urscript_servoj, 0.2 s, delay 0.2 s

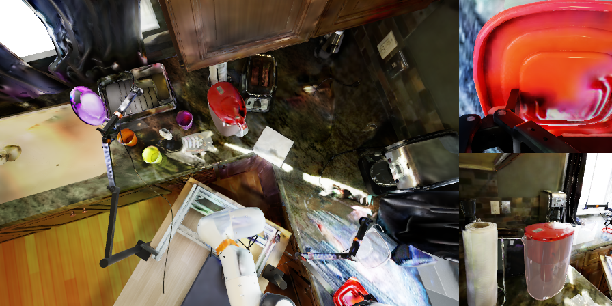R joints 40 -70 -109 -82 -52 94 -133, -20 -637 9, 12 27 -95, -91 41 0, 88. Camera 37 39 1354, 18 10 -98, 50 -86 1
servoj([0.7028, -1.2207, -1.9109, -1.4267, -0.9054, 1.6479, -2.3299])
rq_move(0)

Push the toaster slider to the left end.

servoj([0.6969, -1.2034, -1.8907, -1.4235, -0.8924, 1.6240, -2.3304])
